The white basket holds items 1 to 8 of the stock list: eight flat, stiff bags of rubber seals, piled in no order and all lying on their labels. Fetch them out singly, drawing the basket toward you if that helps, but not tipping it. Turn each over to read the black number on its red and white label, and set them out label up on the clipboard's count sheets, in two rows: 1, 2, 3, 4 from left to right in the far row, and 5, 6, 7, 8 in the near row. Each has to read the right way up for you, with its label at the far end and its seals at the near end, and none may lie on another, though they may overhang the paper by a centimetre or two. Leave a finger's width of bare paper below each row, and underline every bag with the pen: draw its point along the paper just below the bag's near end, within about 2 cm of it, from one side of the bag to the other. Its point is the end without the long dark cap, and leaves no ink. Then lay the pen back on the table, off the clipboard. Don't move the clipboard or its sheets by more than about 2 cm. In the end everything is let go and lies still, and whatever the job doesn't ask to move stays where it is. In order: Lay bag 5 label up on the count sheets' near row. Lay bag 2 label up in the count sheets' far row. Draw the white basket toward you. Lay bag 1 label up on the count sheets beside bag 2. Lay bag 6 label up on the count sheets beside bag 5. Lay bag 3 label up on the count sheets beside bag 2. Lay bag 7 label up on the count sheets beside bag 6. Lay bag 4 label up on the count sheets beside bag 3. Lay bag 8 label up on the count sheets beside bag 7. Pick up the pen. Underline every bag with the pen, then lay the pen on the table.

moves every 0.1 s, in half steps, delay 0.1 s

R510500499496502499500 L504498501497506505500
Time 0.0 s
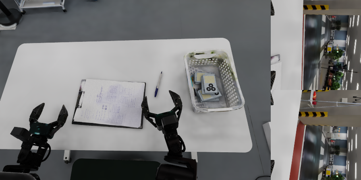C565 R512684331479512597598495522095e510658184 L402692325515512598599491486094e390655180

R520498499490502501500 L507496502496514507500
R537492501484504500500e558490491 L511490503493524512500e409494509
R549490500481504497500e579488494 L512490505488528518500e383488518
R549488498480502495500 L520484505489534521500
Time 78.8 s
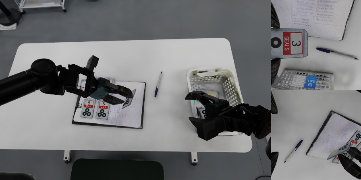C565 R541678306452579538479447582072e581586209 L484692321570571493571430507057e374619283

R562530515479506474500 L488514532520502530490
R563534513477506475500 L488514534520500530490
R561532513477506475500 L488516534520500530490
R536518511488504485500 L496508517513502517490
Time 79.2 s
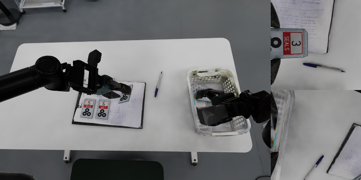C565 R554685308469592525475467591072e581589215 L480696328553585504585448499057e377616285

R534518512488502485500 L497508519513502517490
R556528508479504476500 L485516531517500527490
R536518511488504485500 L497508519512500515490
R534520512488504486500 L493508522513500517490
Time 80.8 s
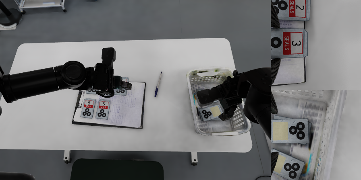C565 R575702312500600501476499597072e577601234 L473704341513595529599489490057e393612288

R501502498 L494504516509500510490
L497504513506500509490
L499500511503500505490e512510497
L501498506e503510497
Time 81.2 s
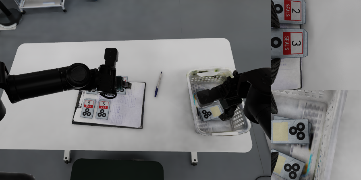C565 R576702312500600500476500597072e577601234 L471705344506594534599497490057e396613288

L504500501
hold
hold
L504498499
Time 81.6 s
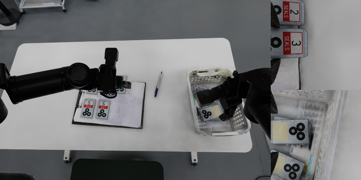C565 R576702312500600500476500597072e577601234 L471706344506594534599497490057e396614288

hold
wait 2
R502520500
R504538499
R505548497 L502514500
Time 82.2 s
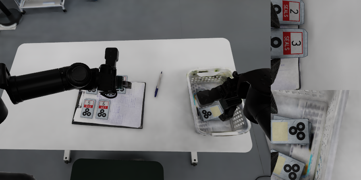C565 R576704312500600500476500597072e577602234 L472705344506594534599497490057e396614288

R506546499 L502532500
R504534499 L500540498
R502524500 L495538497
R502514501 L496524499
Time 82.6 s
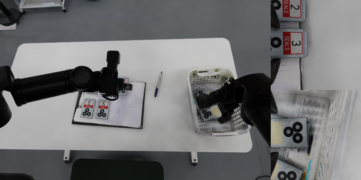C565 R577713311500600500476500597072e576605237 L472711344507594534599496490057e398616287

R500508500 L496516501
R500502500500500500471 L499506502500500500514
R500500502500500500470 L498504500500500500507e499510496
R499500502502500500476 L496502501500500500505e497510497
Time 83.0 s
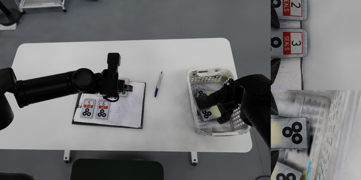C565 R577714311500600500476500597058e575606237 L473713344507594534599497489064e399617286

R499500502502500500486 L496502501
R500500502500500500485 L493502504
R502500500500500500485 L493502504
R498474499503498503490 L495484503
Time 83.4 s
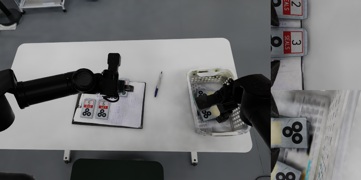C565 R577714312500600500476500597058e576605237 L473713344507594534599496489064e398618286

R494450500506498507490 L494464501
R492428502514498515490 L507462488495500489500
R486422503520496520490 L516470473488500476500
R494436500515498517490 L512482474486500479500
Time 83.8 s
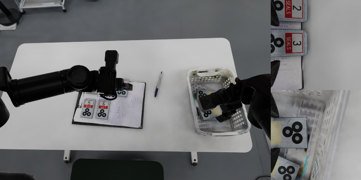C565 R574703311490599508474490596058e578600231 L473707341513595530599489491064e393617287

R488438501517496518490 L513482472486500477500
R480432503521494524490 L520478464482500471500
R494446501514498515490 L508484475487500481500
R496446501515500517490 L512482474487500481500
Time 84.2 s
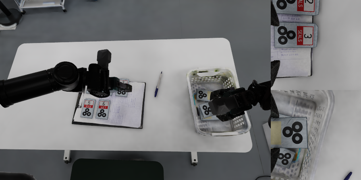C565 R571693311477596516473478594058e580595224 L475704337527594521596474493064e386617286

R482434503521496524490 L520478464483500473500
R498450500516498514490 L508484475489500480500
R487456499517498516490 L510484473487500481500
R465450499521496524490 L521476462482500471500
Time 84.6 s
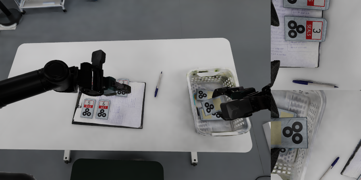C565 R566681311462588528475461589058e581591218 L478700330542590511591458496064e379619285

R454466489521496526490 L515474463480498470500
R441486486519496524490 L513476464480500470500
R450500484511496518490 L512482474488500478500
R449502486512496515490 L507488478489498482500
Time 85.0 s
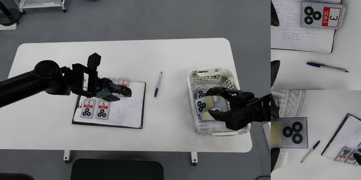C565 R557676310449577537480447583058e581589215 L480696324558582501582442502064e374620283

R437504487515496519490 L513480470486500477500
R440506482513494517490 L510482473486500479500
R440508484513494517490 L509484477487498481512
R431506487516496521490 L511482472484498477512
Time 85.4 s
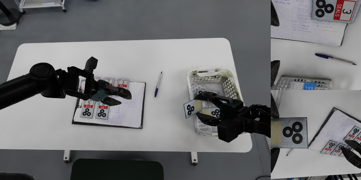C565 R546677308439566544485436576058e581590214 L483693319569572494572432508065e371623280

R434508486513494519490 L508486475486500479510
R434508484513494519490 L507486478487498481505
R429506487516496521490 L510480475484498477500
R434508484513494517490 L510484475486500479500
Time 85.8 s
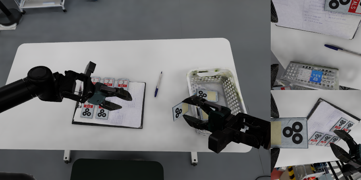C565 R533678306430552549493426567058e581592215 L485689313579560488561422516076e369626278

R434506486513494517490 L507488478487498481500
R431504489516494521490 L510482473484498477500
R434508486513494519490 L508484475486500479500
R435508488513496519490 L509486477487500481500
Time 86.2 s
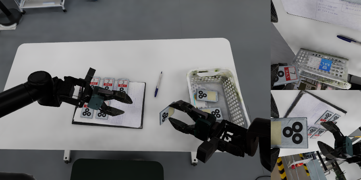C565 R520679304422536551501419559058e580596219 L487685308588545483548416524076e368629276

R431506489516496521490 L514480474486498477500
R432508484513494519490 L512484474486498479500
R443506488510494516490 L508488475487500483500
R452504492510496514490 L510486481490500484500
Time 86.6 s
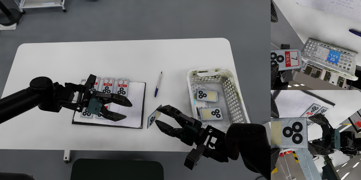C565 R508680301417520552511414550058e579602224 L489682303593530480536412532076e369633273

R459504494509498512490 L510488483490500486500
R467506494506498509490 L509490485493500489500
R472504495506498507490 L506492490494500491500e509518487
R479502497506498507490 L506492490496500493500e507518488
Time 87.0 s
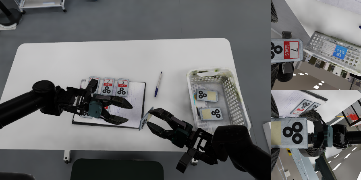C565 R500680300415510551517412545058e578607227 L490679299595520478527412538076e371636272

R487500499 L506494490496498491500
L507490488493500489500
L507490486493500489500
L507490488493500489500
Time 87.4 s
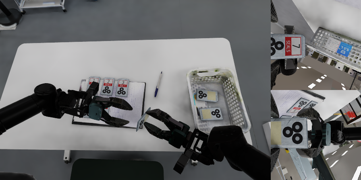C565 R498680300414508551518412544058e577609228 L491678297597513478521412542076e372638270

L505494488494500491500
L505498495
hold
hold
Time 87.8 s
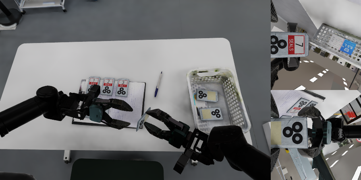C565 R498681300414508551518412544058e577609228 L491677296597509478518412544076e374639269

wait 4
L515500496
L531500494502502500500
L537502491
L533502494
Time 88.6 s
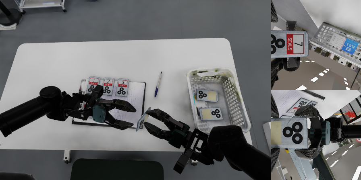C565 R498680300414508551518412544058e577609228 L496677295597508477518412543076e376640270

L520504497
L513504495
L504506499500500502466
L502504500500500502466
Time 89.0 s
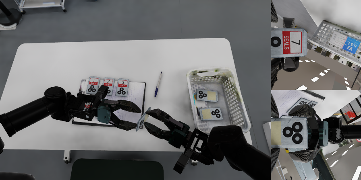C565 R498680300414508551518412544058e577609228 L499677294597508477518412543074e379640270

L500502500500500502472
L500500498500500502486
L500500498500500500486
L500502498500500500486
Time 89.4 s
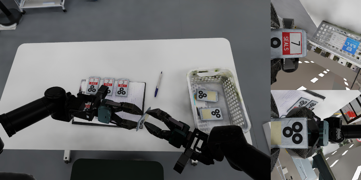C565 R499680300414507551518412544058e577609228 L500677294597509477518412543057e378640270

R500502498500500498516
R500502498500500500516
R502500500500500500513
R502500500500500500506
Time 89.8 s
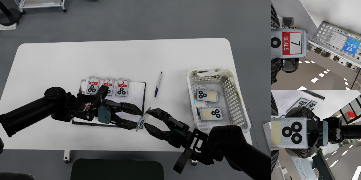C565 R498680300414508551518412544068e577609228 L500677294597509477518412543057e378641270

hold
hold
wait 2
R522500496495502495500 L483504506504500507490
R544500493491504490500 L466508513510500514490
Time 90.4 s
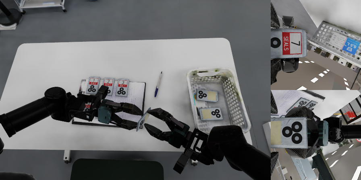C565 R499681299414509550517412545072e578607227 L499678294597511477521412542057e376640270

R568496501483508484500 L464510520516500521490
R574494508478510479500 L473512517519502526490
R552492511488508485500 L486504510513502517490
R551490512486506485500 L486506510513500519490
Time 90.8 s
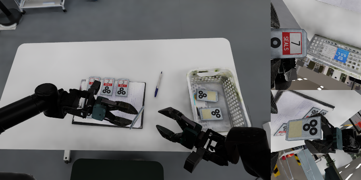C565 R511681299419525553510417554072e580600221 L493681297594527479533412534057e370636271

R559496512478508479500 L481518513518500529490
R580488521477512473500 L479514516522502531490
R577490518477512473500 L481516513522502531490
R575488520477512475500 L481516513522502531490
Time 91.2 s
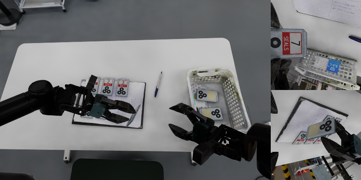C565 R523682301427546551500426568072e581593215 L489686300586549484551417523057e365632272

R573490518477512475500 L479518514521502532490
R573488520477510475500 L481516515521502532490
R573488518477510475500 L479518516522502531490
R571488521477512475500 L481516515522504531490
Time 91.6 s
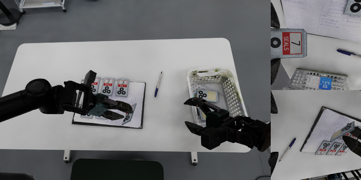C565 R541681304444570544493443582072e581587210 L483692304569572494572432510058e364628274

R571490519477512475500 L481516515521502532490
R565496520477510475500 L485516514522502531490
R560506518477510475500 L485518512522504531490
R546520517477510475500 L485518512520504530490
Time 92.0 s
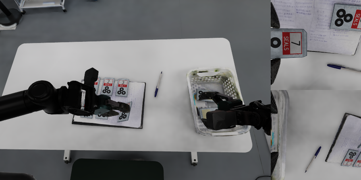C565 R556682306462587533491461592072e581586211 L478696307549587505587451500058e367626277

R537530515475508475500 L483516515520502530490
R531536515476508477500 L483518515521502532490
R535538516477510475500 L485518512521502532490
R536542513475510475500 L485518514522502531490
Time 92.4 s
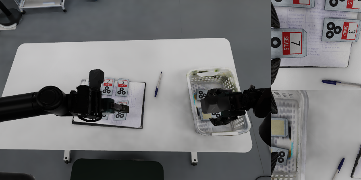C565 R565690308482597517492481598072e581591218 L473701311528594518596473494058e373625280

R529540515478508479500 L485518512520504530490
R518526512486504487500 L493512506511504520490
R508522508492502492500 L494508510509500512490
R512526507494504493500 L493506512509500510490
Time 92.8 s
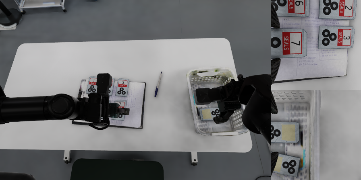C565 R569696309493600506494493600072e580596226 L471703312514595527599488490058e378625282

R505528505495502495500 L495506505507500511490e518480514
R506524500495502495500 L498504507506500509490e519476516
R506520500495502495500 L498502507506502507490
R504518501 L497502505503500505490
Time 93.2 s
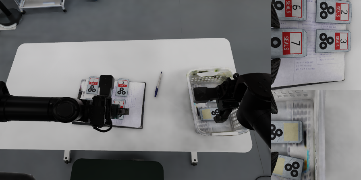C565 R572700310497600503496497600072e579599230 L470705313508595532599495490058e382623283

R504518501497502497500 L498502507503500505490
R506518499 L498502507503500505490
R502516500497502497500 L498502507503500505490e513482511
R504512499 L499500504e511480512
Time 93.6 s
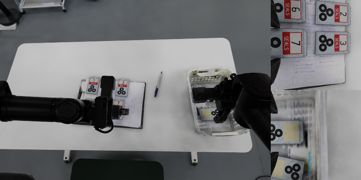C565 R572703310499600501497499600072e578601231 L469706314505594533600499490058e383622284

R498506500 L501498506
hold
hold
hold
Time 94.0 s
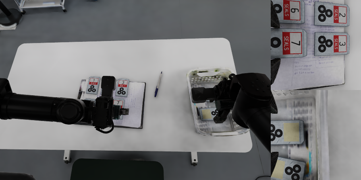C565 R573704310500600501498499600072e578602232 L469706314504594534600500490058e384620285

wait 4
R498520499
R496538499
R491548496498498500500 L500514498
R491546496 L500530498
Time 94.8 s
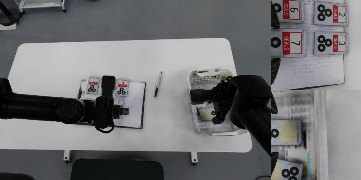C565 R572710310500600500497500600072e577604234 L469706315504594534599499490058e385620285

R491534498 L498536499e510504499
R494524500 L498534499e510502499
R496512501 L496522501
R498508500 L498514500
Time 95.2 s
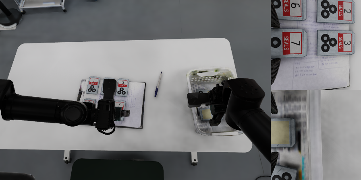C565 R571715310500600500497500600072e576606235 L469712314504594534599500490058e386621285

R500502500500498500470 L500506500500502500514
R498502500500498500470 L500502500500502500506
R498500500500500500476
R498500500500500500486
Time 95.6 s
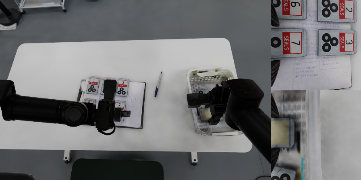C565 R571716310500600500497500600057e576606235 L469713314504594534599499489064e386621285

R498500500500500500486
R498500500500500500486
R494474501499500504490 L498482500
R490448502496502509490 L498464500
R487428507496504516490 L508460500506502490500
R484422510495506520490 L513466501512506481500
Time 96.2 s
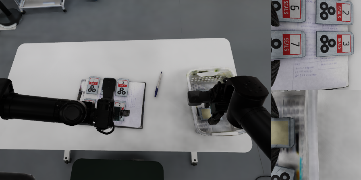C565 R568708309494600496497504600057e576604235 L470708315506593536599498489064e383620285

R486426510495506520490 L510476498511508479500
R486428510493508520490 L509476496511508479500
R482426509491508523490 L513474495512508476500
R484434510493508520490 L511478493509506479500
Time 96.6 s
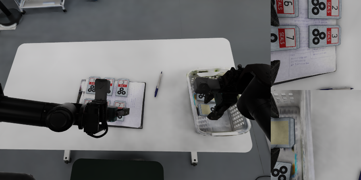C565 R564696309480597490501510599057e577602235 L472703316521588543597485483064e376619283

R472438513493508522490 L508478492509508479500
R460440512490508527490 L513472495514510476500
R466452513493504520490 L507480494510506481500
R460464512493506520490 L508480492510506481500
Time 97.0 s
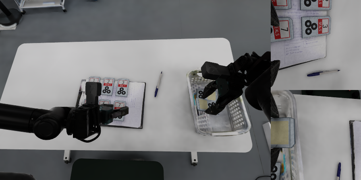C565 R558685310463592485504518598057e576601237 L474697316537579549593472475064e368620280

R441464513490508525490 L512472499514508476500
R454472512493506520490 L507482494510506481500
R452472512495504520490 L506482492508506482500
R443470511490508525490 L513472495512510474500
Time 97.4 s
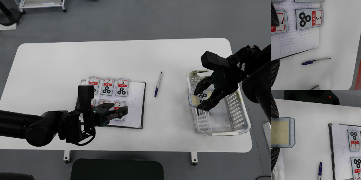C565 R547678312448583481505525597058e574603241 L477692316552567553585460467064e361622276

R449474511493506520490 L505480497510506481500
R449474511493506520490 L505482497510506481500
R441468511490508527490 L515470496512510476500
R451476510491506523490 L503484497508506482500
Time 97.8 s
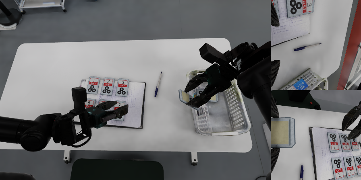C565 R535672314433571479504533594058e573604244 L479686315566552555575450457064e356624273

R451478509491506521490 L504482499510506481500
R440470509490506525490 L508474500514506476500
R451476509491504521490 L504484499510504481500
R451476509491506521490 L505486497508506482513
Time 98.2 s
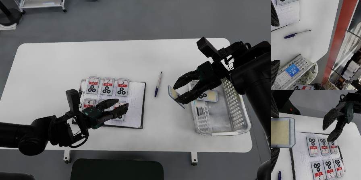C565 R525668315422559477502540592058e571606248 L481681315575537555565443450064e354626269

R441470511490508525490e491502515 L509474502512508476513
R451476509493506520490e493500514 L505484503510506483511
R453478508490504519490 L502484501510504483505
R443470511488506526490 L509472502514506476500
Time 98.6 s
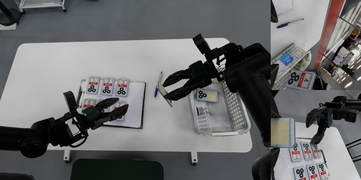C565 R515663317414546477500545589058e569608250 L483676315581523553555439442076e353629267

R449476509491506521490 L506482500510506481500
R451478509491506521490 L508482500510506481500
R440470509490508525490 L511468503514508476500
R448476507493506520490 L511480501512506481500
